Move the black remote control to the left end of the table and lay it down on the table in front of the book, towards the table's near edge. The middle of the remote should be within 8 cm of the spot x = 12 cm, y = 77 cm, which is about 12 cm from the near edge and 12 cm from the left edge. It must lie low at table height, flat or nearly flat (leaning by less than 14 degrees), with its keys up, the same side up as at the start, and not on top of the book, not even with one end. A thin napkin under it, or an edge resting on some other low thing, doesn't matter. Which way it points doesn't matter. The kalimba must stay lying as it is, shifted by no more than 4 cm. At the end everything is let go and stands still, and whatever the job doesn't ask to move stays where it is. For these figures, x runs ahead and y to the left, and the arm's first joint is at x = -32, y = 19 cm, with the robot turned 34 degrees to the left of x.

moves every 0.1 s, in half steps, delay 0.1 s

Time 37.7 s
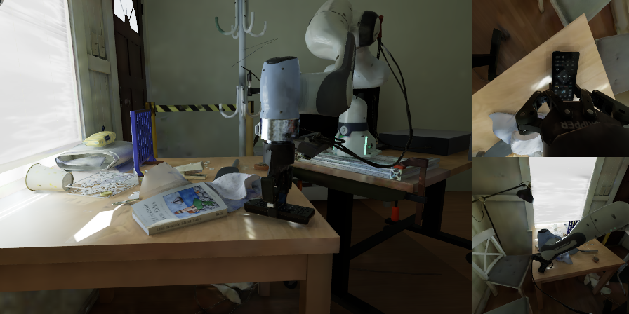C510 R527568419499600501450501414055e589446504

R498504492
hold
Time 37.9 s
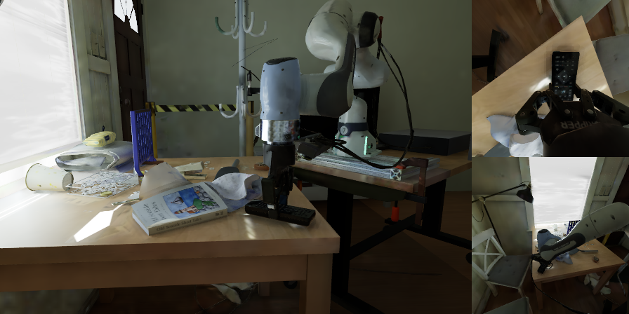C510 R527568418500600500449500414055e589447504

hold
hold
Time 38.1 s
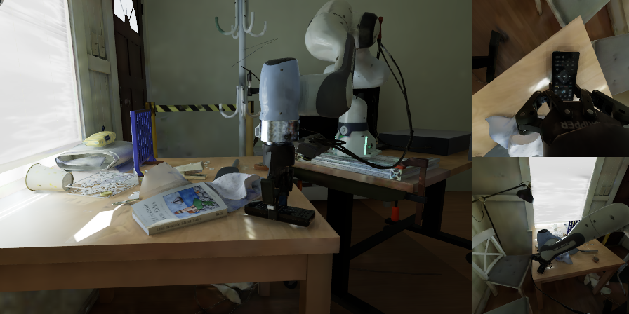C510 R526568418500600500449500414055e589447504

hold
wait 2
R503500501500500500533
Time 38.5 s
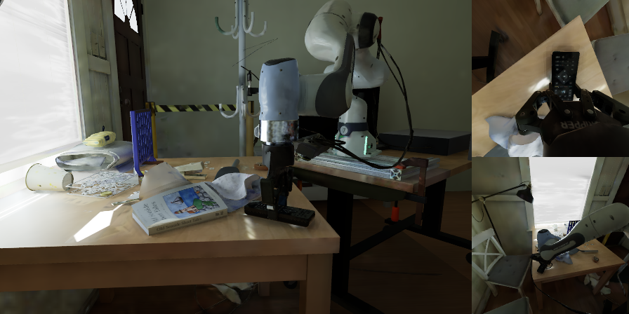C510 R526568418500600500449500414055e588447504

R503500501502500499533
R503500501502500499533
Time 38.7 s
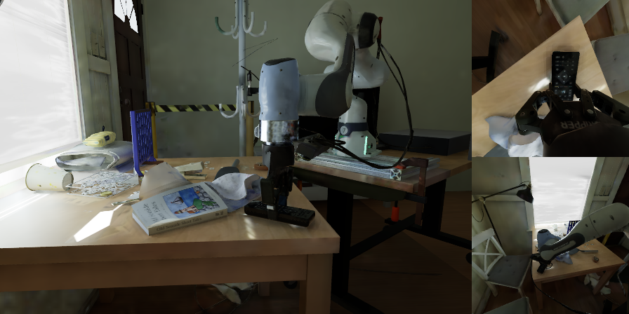C510 R526568418500600500449500414063e588447504

R502500504502500499526
R502500504502500499516
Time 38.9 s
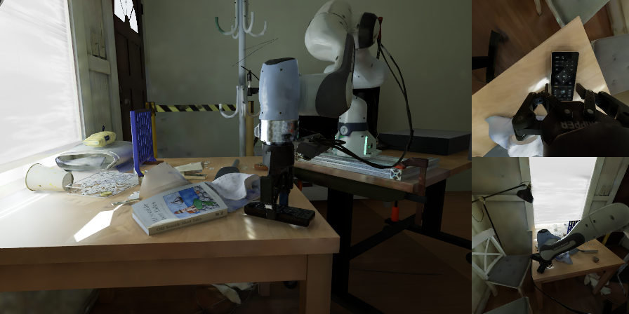C510 R526568418500600500449500414082e588447504

R503502505502500499506
R503502505
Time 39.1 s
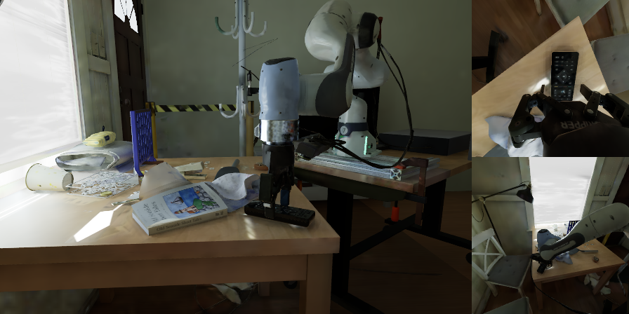C510 R526568418500600500449500414089e588447504

R503502505
R503502505
R502500504
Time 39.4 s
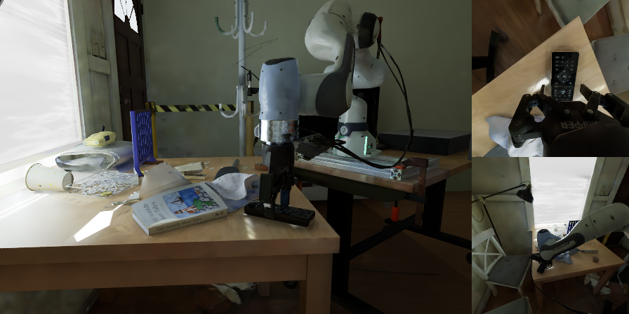C510 R527568418500600500449500414089e588447504

hold
hold
